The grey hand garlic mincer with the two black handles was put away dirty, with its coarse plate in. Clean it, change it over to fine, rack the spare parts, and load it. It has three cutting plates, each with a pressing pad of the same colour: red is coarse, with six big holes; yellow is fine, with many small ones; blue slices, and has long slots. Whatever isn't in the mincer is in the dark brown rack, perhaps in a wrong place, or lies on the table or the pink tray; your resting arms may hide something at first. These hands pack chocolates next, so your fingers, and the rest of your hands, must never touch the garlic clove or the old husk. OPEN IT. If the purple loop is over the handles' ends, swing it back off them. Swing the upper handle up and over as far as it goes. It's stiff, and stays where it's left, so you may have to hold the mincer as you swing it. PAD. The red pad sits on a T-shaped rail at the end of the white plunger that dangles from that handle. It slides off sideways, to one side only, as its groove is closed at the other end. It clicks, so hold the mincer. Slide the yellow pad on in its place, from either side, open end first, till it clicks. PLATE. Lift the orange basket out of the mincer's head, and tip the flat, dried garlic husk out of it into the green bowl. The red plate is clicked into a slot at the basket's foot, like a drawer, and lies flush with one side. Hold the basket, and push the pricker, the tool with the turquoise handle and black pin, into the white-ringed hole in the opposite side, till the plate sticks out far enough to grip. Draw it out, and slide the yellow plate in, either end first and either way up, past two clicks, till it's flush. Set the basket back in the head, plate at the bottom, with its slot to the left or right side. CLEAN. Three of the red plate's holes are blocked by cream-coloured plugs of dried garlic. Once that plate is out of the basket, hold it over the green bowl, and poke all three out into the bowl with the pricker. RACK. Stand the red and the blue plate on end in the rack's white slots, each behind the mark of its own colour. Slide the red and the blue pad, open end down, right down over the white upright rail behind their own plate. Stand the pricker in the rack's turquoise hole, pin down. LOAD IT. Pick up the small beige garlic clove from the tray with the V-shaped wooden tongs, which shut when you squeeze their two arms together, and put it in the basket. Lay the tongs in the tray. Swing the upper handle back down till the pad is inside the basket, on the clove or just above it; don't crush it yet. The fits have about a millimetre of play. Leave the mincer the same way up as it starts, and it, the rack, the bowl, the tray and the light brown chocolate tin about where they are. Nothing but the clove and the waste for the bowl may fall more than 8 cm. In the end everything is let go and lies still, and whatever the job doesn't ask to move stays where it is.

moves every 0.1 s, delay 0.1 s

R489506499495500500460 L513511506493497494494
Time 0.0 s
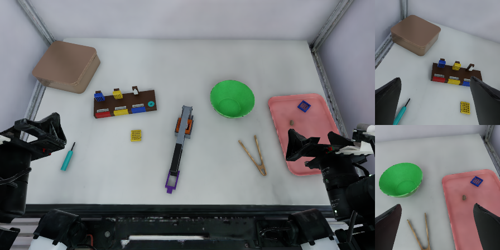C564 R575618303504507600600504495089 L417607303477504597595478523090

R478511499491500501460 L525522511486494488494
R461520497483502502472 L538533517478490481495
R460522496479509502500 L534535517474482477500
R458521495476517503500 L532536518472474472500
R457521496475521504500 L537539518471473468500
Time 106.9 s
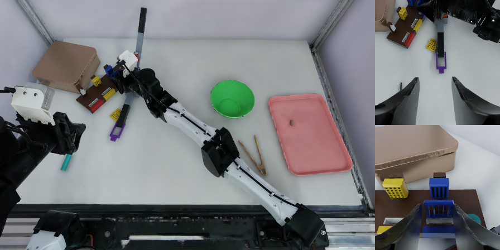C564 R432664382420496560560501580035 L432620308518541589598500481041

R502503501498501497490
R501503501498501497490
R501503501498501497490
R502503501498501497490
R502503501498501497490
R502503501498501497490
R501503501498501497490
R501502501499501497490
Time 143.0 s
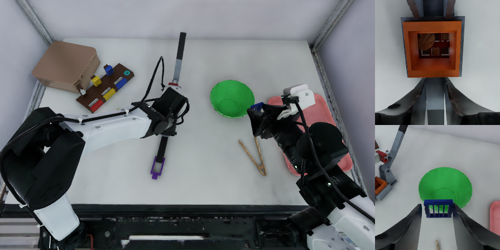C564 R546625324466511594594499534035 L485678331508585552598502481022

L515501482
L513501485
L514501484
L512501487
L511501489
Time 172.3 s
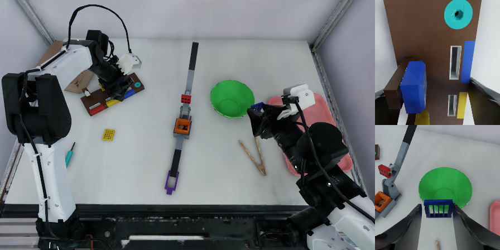C564 R546625324466511594594499534035 L436678371529593523553504415081

L532497466496525497490
L530496468495522497490
L526496474495518496490
L525497475495516496490
L525497475496516495490
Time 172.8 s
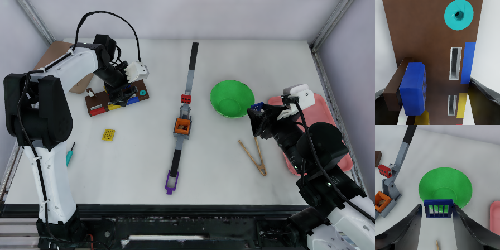C564 R546625324466511594594499534035 L441678366531594517537505407081

L525497474496516495490
L526497474495516495490
L526497475495515495490
L526498475495515495490
L524498476495513495490
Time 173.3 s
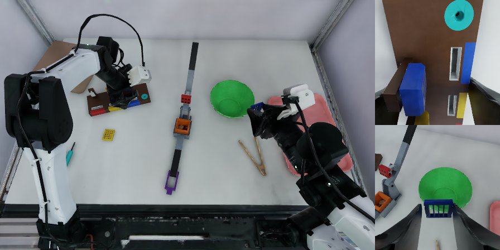C564 R546625324466511594594499534035 L443678363531594514528505404081

L523498478495512495490
L521497480495510495490
L520497481495509495490
L520497481495509495490
L520497481495509495490
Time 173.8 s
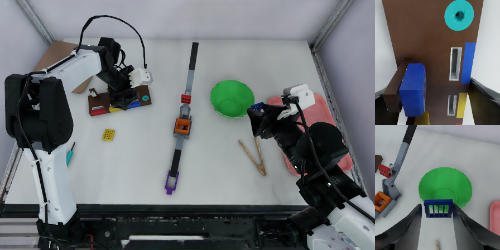C564 R546625324466511594594499534035 L444678362531594512524505403081

L519497482495508495490
L517497483495506495490
L515497485495505495490
L515497485495505495490
L514497486496504495490
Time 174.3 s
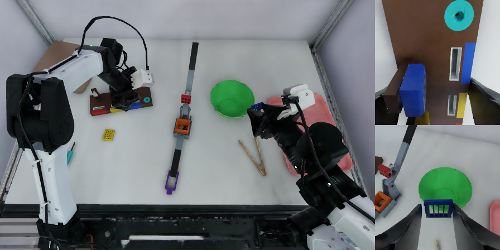C564 R546625324466511594594499534035 L445678361532594511520504402081

L511498488496502495490
L507498491497500496490
L502498496498499497490
L498498500
L497498501
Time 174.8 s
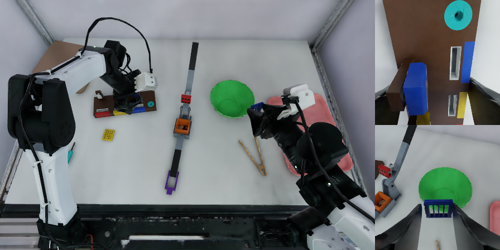C564 R546625324466511594594499534035 L450678357537593506515500401080

L496498501
L497498501
L498499502501498500514
L500499502501499500510
L499499502501499500509
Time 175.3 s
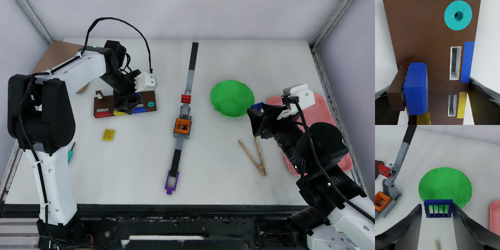C564 R546625324466511594594499534035 L450678357538592505515499401084

L496500506503499502500
L495500506503499503500
L495500506503499503500
R481497505501501500490 L489489505502499503500
R462493510 L483478503502498503500
R439488517503503500490 L480467502502499503500
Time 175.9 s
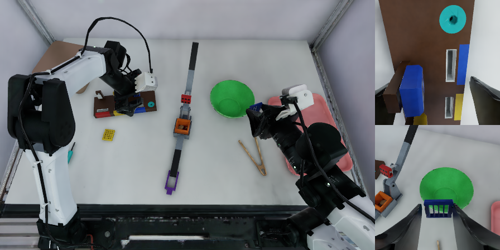C564 R543626324465511593593498536036 L451678356539592504515498401089

R431481526506508502490 L476458503502499503500
R437474529509513505490 L477457509503499504500
R445471528510515507490 L478462513504499504500
R470467523510514509490 L482469521505498505500
R488471516508512509490 L484473525506498505500
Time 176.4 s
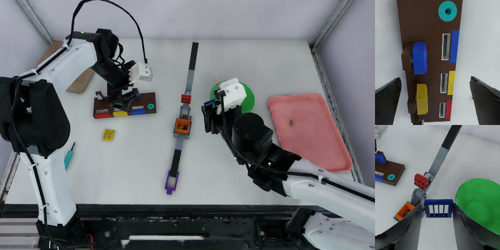C564 R514628330464515592593492537036 L449665354542591501516494401090

R502478510506509508490 L483466524509493505500
R504483506504506506490 L482464519510487504500
R500486505503504505490 L477457501512478502500
R498489504502503504490 L474438491517469501500
R482490508503503504490 L470424481523462499500
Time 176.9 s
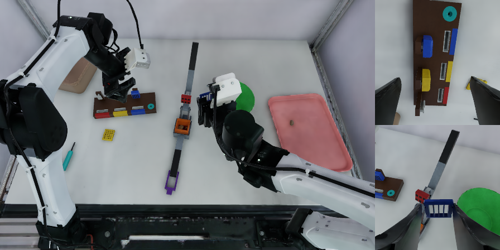C564 R513624332471509595595494530035 L449652353543590507524496403090

R465491512503504505490 L469417484528457498500
R444494517504505505490 L467428482530452494500
R435495520504506505490 L466440480529448490500
R451492517504507506490 L467457483527450486500
R472489513504507506490 L469461490527452484500
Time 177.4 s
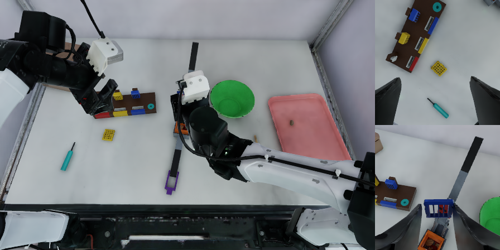C564 R494627337471507596595493529036 L445624329543579544563509423090

R493487508503506506490 L473472510522463489500
R500486506503505505490 L476480526517472495500
R499489504502504504490 L479486537512480500500
R498493503501503503490 L479493537509483503500
R487495506501503503490 L479494534509486504500
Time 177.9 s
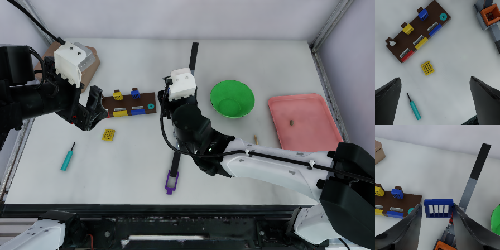C564 R490625339475504597597495525035 L442617321539565565583506444090

R476497508502503503490 L479494532510487505500
R452504514502504504490 L477490516515479498500
R435509518502505504490 L475485499520471491500
R427514521502506504490 L472483485524466488500
R429516520502507504490 L472476483527466487500
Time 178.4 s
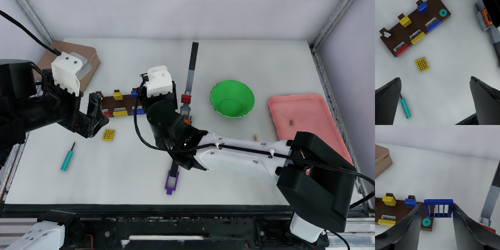C564 R474627343477502597597497523036 L441621315536562570589501454090

R451514515501507503490 L473487491522472491500
R469510511501506502490 L474503497515477495500
R489519510500505500490 L477502510510482499500
R497527512500505500490 L479495519509484502500
R499541512499504500490 L481484525510486503500
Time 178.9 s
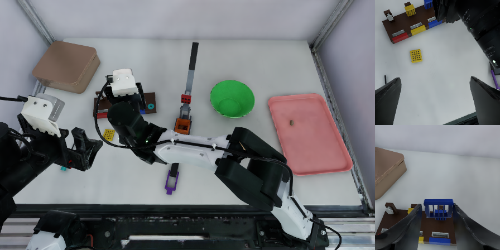C564 R456634348481499598598501519035 L438623301530548582595494469090

R500548513500503500490 L481483526510486503500
R500548512 L482483526510487504500
R500544513501502502490 L482483526510488504500
R501543514501502503490 L484483524510489504500
R501543515501502503490 L486484521509490503500
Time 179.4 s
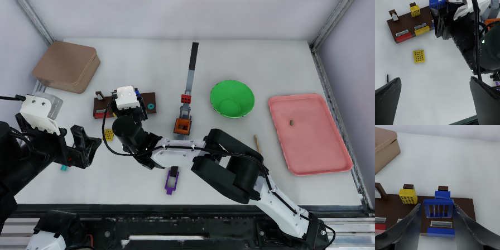C564 R454654350482501598598498518035 L437623303527548584596495473090

R500526512502501503490 L489484516509492502500
R499509509502501504490 L491485512508494501500
R499494506502501504490 L494488508506496501500
R498490505502500504490 L497492504504498500500
R499493505 L499496501
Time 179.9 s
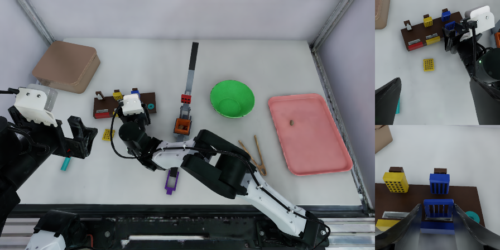C564 R455665352484501599599499516036 L434620307519542589598499479090

R499494505 L500498500
R499495505
R500497504
R501501502
R500503500
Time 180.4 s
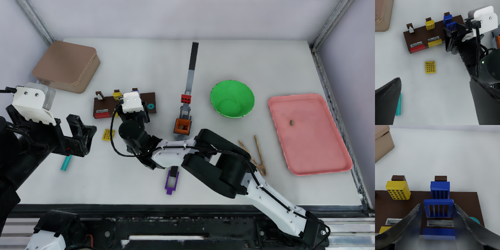C564 R455662353484499599599501516036 L433619308518541589598499480090

R499503499
R499503499
R500503499
R500503499 L501500498
R500503499 L501500498
R500503499
R500503499
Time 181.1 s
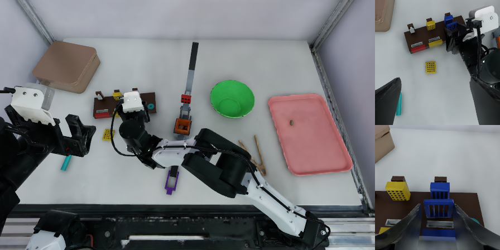C564 R455662353484499599599501516036 L433619308518541590598499481090

R500503499
R501502500
R501502500
hold
hold
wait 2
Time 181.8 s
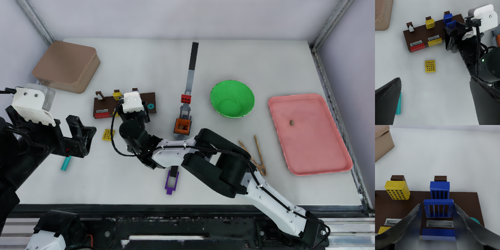C564 R455663353484499599599501516036 L433620308518541589598499480090

hold
R500503497499501500490
R499504495
R499505494499502500490
R501507495499504499490
R501509493499504499490
R501506494499504499490
R499502495500503500490
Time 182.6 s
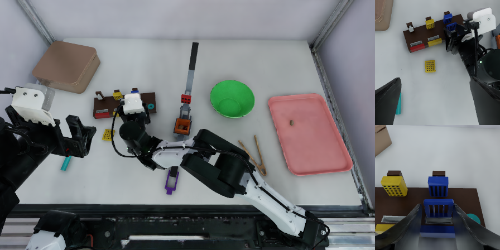C564 R455665353485500599599501515036 L433619308518541589598499480090

R499500496
R499499497
R499498497
R499498497
R499498498
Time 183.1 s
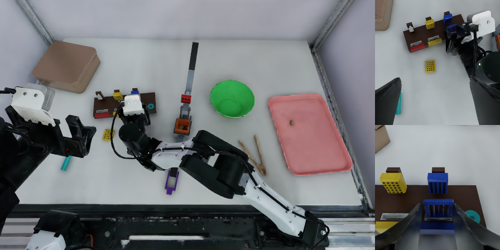C564 R455666352486500599599500514036 L433619308518541589598499480090

R498497498
R499497500
R500498500
hold
hold
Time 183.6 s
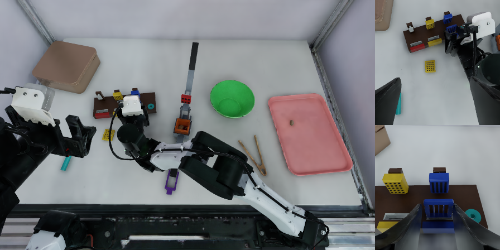C564 R455665351488499599599501513036 L433619308518541589598499480090

hold
R502496503
R504493505500501499490
R504496505
R504499504
R503498504
R503498504
R503498504
R503497504
R503498504
R502498503
R501498502
R501498501
R501498501
R500498501
R501498501
R500498501
R500498501
R500498500
R500498500
R499498500
R499498500
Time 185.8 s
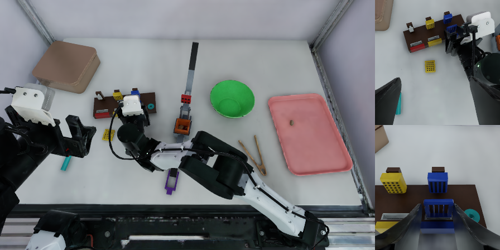C564 R455665352488500599599500512036 L433619308518541589598499480090

R499498500
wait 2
R500499501
R500499501500501501490
R500500501
R500501501
R501505500
R502508500
R502511500
R502514500
R502514500
R502517500
